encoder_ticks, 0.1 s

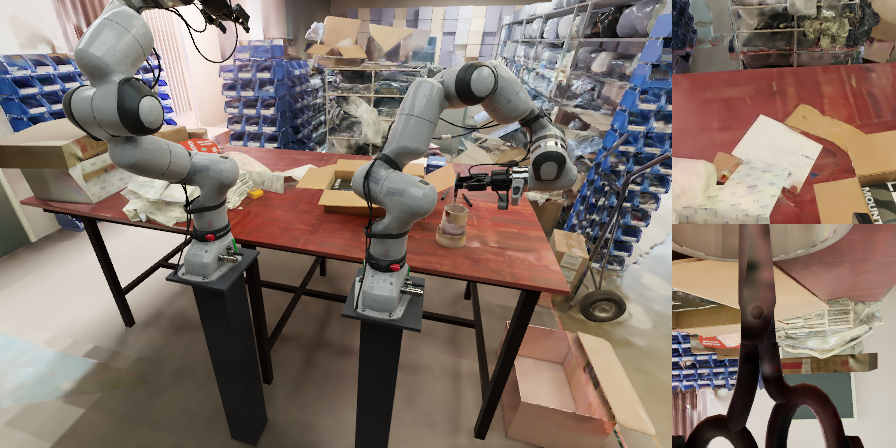R joints -28 26 -32 -112 50 61 26, 360 -503 246, 15 96 -22, -98 17 7, 79. L joints -1 -62 1 -121 -1 111 2, 319 300 727, 79 -5 -61, -6 -100 0, 89. Camera -865 -387 703, 84 24 -48, 27 -96 0
1726,2349,1678,772,2622,2738,2346,79,2039,1342,2057,670,2031,3307,2076,89

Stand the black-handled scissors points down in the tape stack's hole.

1716,2398,1689,776,2628,2762,2311,39,2039,1342,2057,670,2031,3307,2076,89
